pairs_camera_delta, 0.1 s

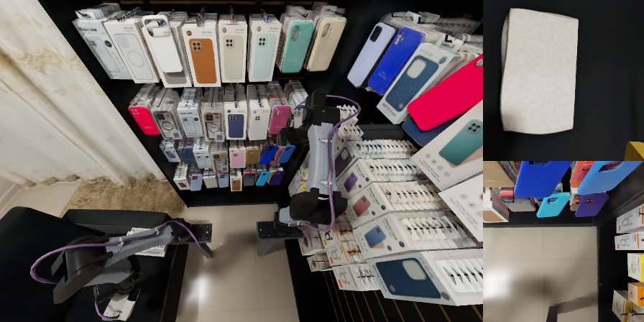R 220 -83 672, -3 15 99, 100 -3 3, 93. L -521 595 703, -44 79 42, -90 -36 -26, 59. Camera 1092, 2 -60 -80

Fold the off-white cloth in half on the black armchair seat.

R: position x=+0 y=+0 z=+0 | L: position x=-3 y=-2 z=-4 rotation rx=-1.0 ry=+0.3 rz=+0.4 grip=+1
